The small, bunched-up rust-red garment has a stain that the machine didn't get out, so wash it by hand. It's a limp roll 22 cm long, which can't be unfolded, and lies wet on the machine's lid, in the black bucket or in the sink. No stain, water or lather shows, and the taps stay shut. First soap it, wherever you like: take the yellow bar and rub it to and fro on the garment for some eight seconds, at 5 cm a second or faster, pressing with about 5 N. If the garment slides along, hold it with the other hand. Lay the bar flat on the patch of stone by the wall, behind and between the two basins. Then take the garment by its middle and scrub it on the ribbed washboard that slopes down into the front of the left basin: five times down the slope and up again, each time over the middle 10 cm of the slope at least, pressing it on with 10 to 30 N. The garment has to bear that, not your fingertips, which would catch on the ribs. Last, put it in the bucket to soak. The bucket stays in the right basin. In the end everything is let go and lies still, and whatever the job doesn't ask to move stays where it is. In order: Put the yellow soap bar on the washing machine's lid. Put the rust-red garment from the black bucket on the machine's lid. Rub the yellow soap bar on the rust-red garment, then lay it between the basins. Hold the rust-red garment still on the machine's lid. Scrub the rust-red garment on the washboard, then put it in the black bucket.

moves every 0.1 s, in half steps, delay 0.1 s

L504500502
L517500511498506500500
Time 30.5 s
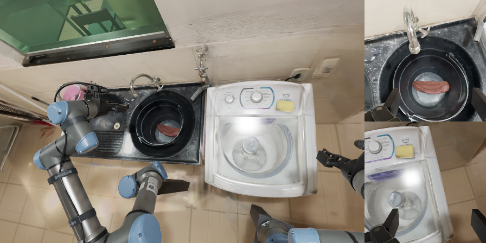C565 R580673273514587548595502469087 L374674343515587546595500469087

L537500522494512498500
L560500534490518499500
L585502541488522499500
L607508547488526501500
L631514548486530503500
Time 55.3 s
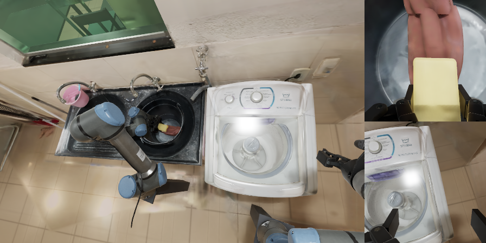C565 R580673273514587548595502469087 L368816355525597492470500405054

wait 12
L506502498
L512502497
L518502497
L520502495
L500500500
hold
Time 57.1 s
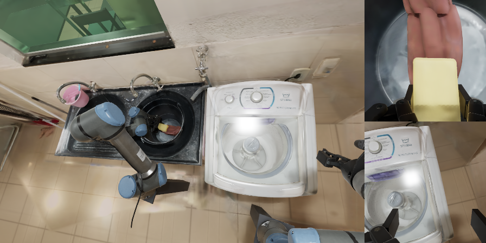C565 R580673273514587548595502469087 L369815355524597493470500405054

L490498499
L488498499
L490498499
L492498499
hold
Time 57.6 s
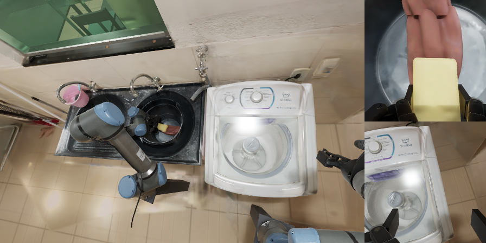C565 R580673273514587548595502469087 L367815355525597492470500405054

hold
L502488498
L506476498
L508468497
L510468497
L510468497
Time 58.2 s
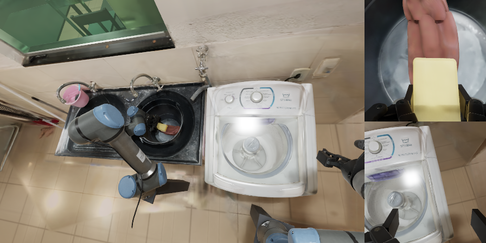C565 R580673273514587548595502469087 L368811355525597492470500405054

L512468497
L512468497
L510470497
L508482499
L504492500
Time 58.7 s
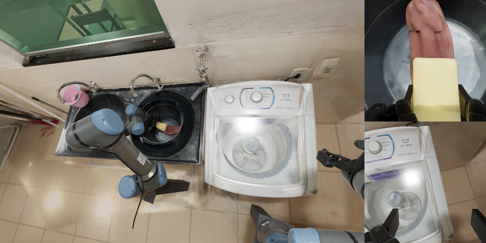C565 R580673273514587548595502469087 L369805354524597492470500405054

hold
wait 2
L504492500
L508476497502498500490
L512450493504496502490
L519424487506494502490
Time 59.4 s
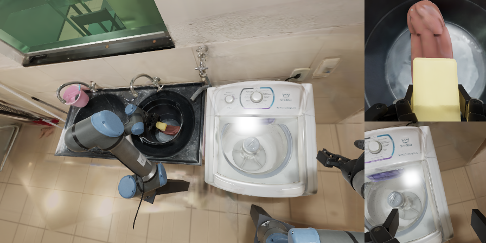C565 R580673273514587548595502469087 L370801354525597493470500404054

L525402480506494500490
L532390470506492500490
L537384459506490500490
L543382447508488499490
L546384437508490499490
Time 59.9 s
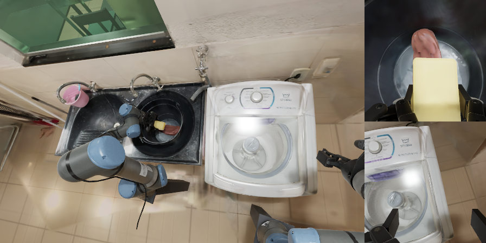C565 R580673273514587548595502469087 L377778347524597499477505403054

L547392427508490499490
L549406421508490499490
L547420419508488497490
L545434419508490497490
L541446423508492497490
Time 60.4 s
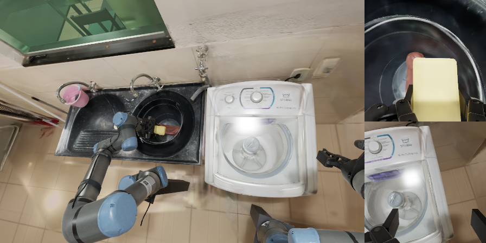C565 R580673273514587548595502469087 L387756330525597507485511402054

L536460432506492500490
L530472444504494498490
L521484457502496498490
L514492473
L505496490
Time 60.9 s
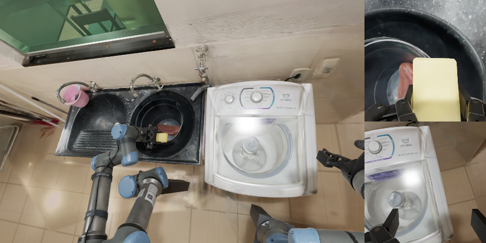C565 R580673273514587548595502469087 L394748316526596512490515402054

hold
hold
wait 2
L504498504
L515490517502500502490
L533482538
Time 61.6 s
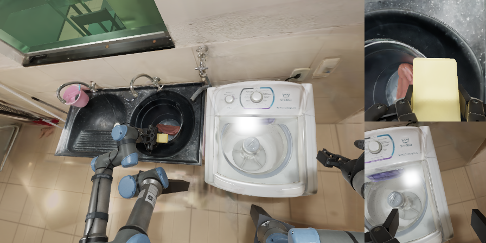C565 R580673273514587548595502469087 L395747316526596512490515402054

L554476559
L581476573
L614482583502500502490
L650494584
L685510578504502500490
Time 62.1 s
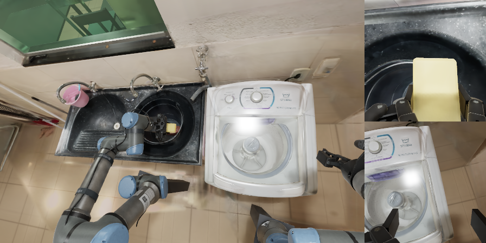C565 R580673273514587548595502469087 L413743331525596514490517402054

L716526560504502496490
L739542533504502494490
L749558500503500492490
L745568470503500490490
L723572445501500490490
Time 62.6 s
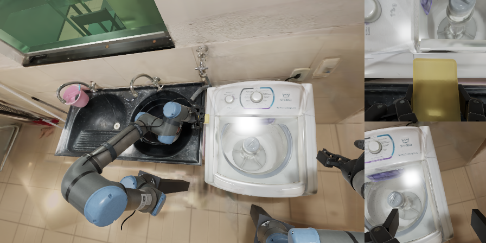C565 R580673273514587548595502469087 L465751340529594517490520403054

L688568436499500490490
L640556439499500492490
L585538458
L535516480
L508504495
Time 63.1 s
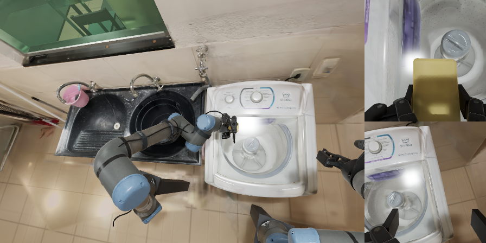C565 R580673273514587548595502469087 L500763328535592517491521403054

hold
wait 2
L500510502
L500522504
L498530506
L498532506
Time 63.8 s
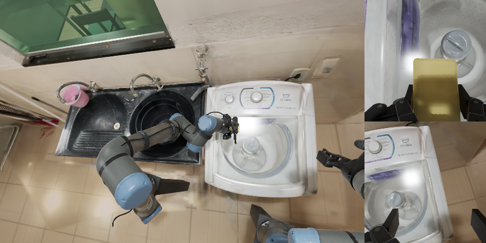C565 R580673273514587548595502469087 L501765328535592517491521403054

L498530506
L500532504
L498522504
L498516502
L498508502
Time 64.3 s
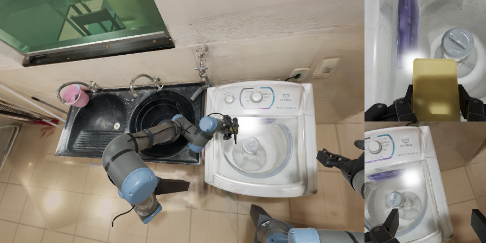C565 R580673273514587548595502469087 L501771329535592517491521403054

L498510502
L498506502
L498504502
L500502500500500500534
L500502500500500500534
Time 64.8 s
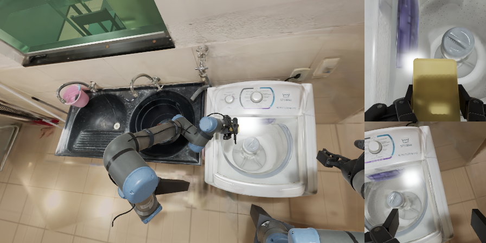C565 R580673273514587548595502469087 L501772329535592517491521403054

L500502500500500500534
L498502500500500500526
L500502500500500500514
hold
hold
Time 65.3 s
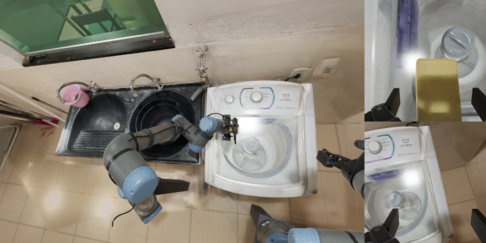C565 R580673273514587548595502469087 L500772329535592517491521403087

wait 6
L498488498
L496476498
L494466496
L492466499
L492466499
L492466499
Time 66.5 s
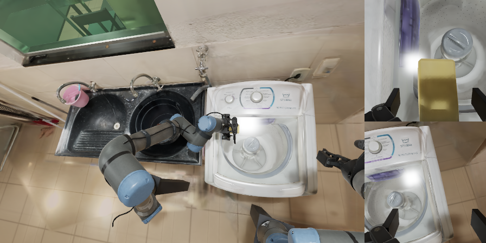C565 R580673273514587548595502469087 L500767329535592517491521403087

L494466496
L492466499
L496476500
L498488502
hold
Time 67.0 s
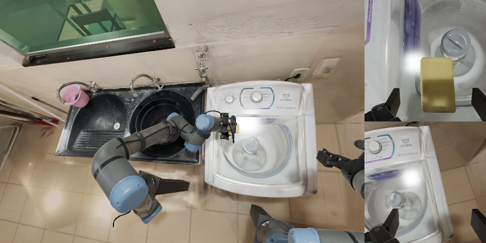C565 R580673273514587548595502469087 L498761328535592517491521403087

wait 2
L490498507500502502500
L467494520500504504500
L434488540503506508500
L399484555505510510500
L370482563507514514500
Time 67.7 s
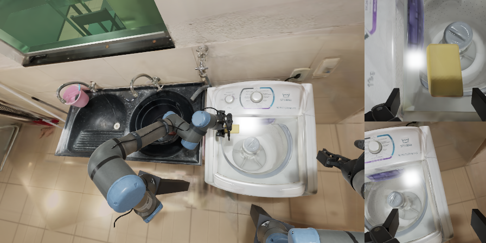C565 R580673273514587548595502469087 L491759333532593517488522403087

L346482564507516516500
L329482557505518518500
L319484548503518518500
L316486532501520518500
L321490518501520516500
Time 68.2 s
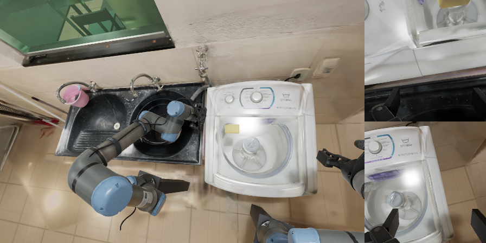C565 R580673273514587548595502469087 L454755346523596517472523407087

L332492505499520514500
L349496494499518512500
L373498484497516510500
L397502481497514508500
L425502483498512506500
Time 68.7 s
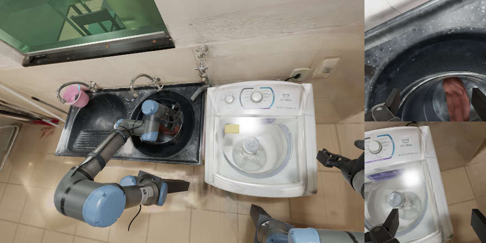C565 R580673273514587548595502469087 L419754346515598513456519412087

L453502487498508504500
L480502493
L494502498
hold
hold
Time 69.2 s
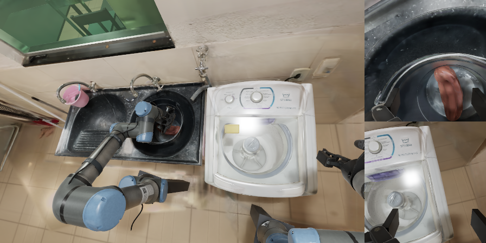C565 R580673273514587548595502469087 L411754344514598511452516414087

hold
L492512507500498500500
L475540522494494502500
L448584537488490507500
L423622547483486511500
L407650546479484511500
L398666535477482512500
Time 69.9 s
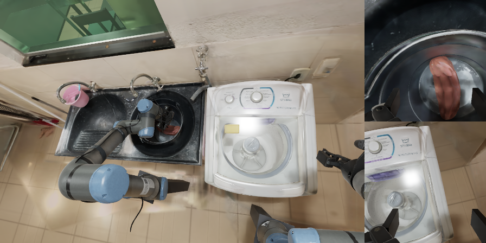C565 R580673273514587548595502469087 L401770351508600505457508410087

L399668519475484512500
L408656502479486509500
L427626493482488507500
L453582489488492503500
L480536493494496502500
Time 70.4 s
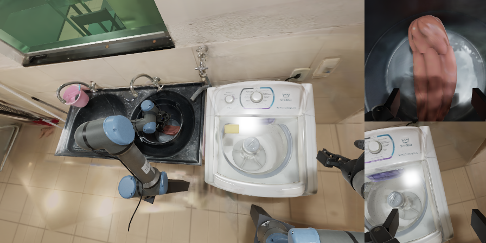C565 R580673273514587548595502469087 L381804353501599488468489406087

L494508498
hold
hold
hold
L502512498
L502522496
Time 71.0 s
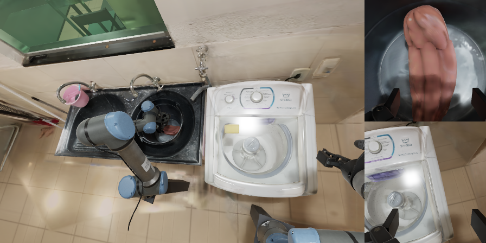C565 R580673273514587548595502469087 L379807353501599487469488406087

L500532496500502500500
L500530494
L500532496
L500530496
L498532496
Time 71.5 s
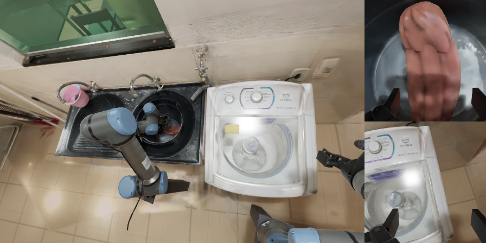C565 R580673273514587548595502469087 L379814352501599487468488406087

L498530496
L500532494
L500532496
L500532496
L500532496
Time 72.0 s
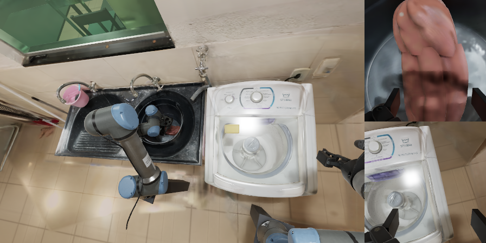C565 R580673273514587548595502469087 L379821351501599487468488406087

L500524498
L498516498
L498506500
hold
L500500500500500500460
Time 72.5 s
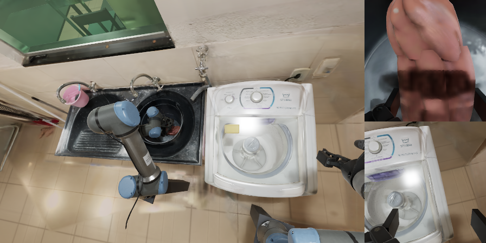C565 R580673273514587548595502469087 L379825351501599487468488406087

L500500500500500500460
L500500500500500500460
L500500500500500500460
L500500500500500500460
L500500500500500500460
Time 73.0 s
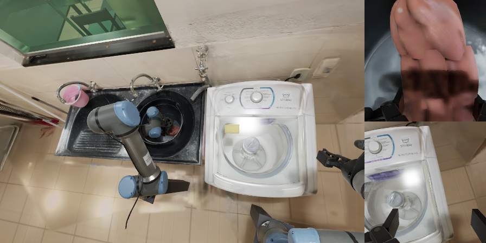C565 R580673273514587548595502469087 L379825351501599487468488406074

hold
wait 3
L500490500
L500478500
L498466502
L498464504
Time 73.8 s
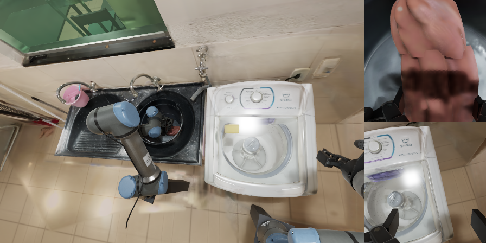C565 R580673273514587548595502469087 L379823350501599487468488406074

L498464504
L500466504
L500466504
L500474502
L500472502
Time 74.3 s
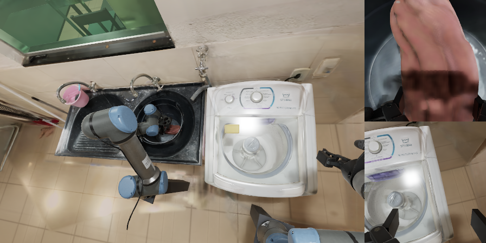C565 R580673273514587548595502469087 L379815351501599487468488406074

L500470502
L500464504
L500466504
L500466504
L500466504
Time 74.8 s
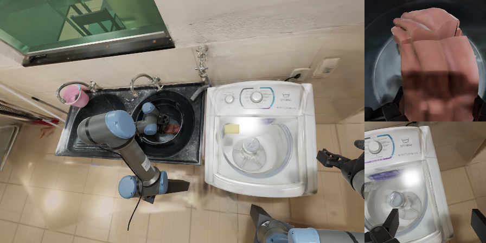C565 R580673273514587548595502469087 L379809351501599487468488406073

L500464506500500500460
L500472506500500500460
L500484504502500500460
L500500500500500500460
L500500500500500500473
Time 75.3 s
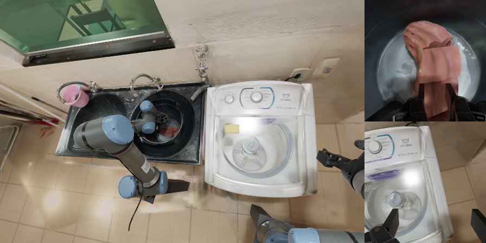C565 R580673273514587548595502469087 L379803351501599487468487406020

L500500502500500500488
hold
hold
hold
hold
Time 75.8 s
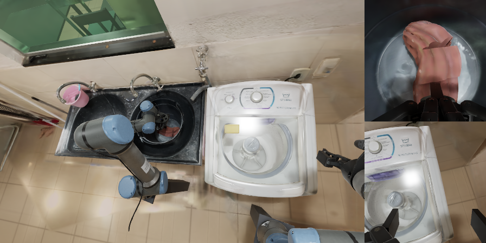C565 R580673273514587548595502469087 L379804351501599486468487406001

L504498496500500500540
L507498489500500500540
L509498487500500500540
L509498489500500500540
L507498491500500500540
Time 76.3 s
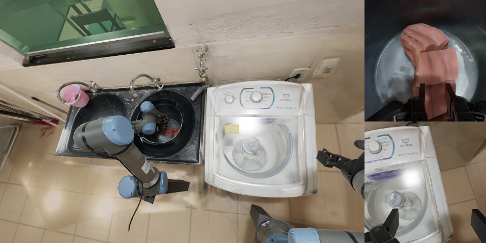C565 R580673273514587548595502469087 L380803350501599486468487406032

L507498491500500500540
L507498491500500500537
L507498491500500500525
L506498494500500500513
L506498494
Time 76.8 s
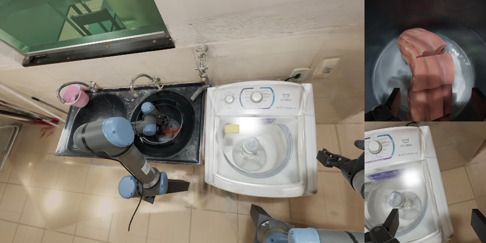C565 R580673273514587548595502469087 L381803348501599486468487406087

L506498496
L506500496
L504500496
L504500496
L504498496
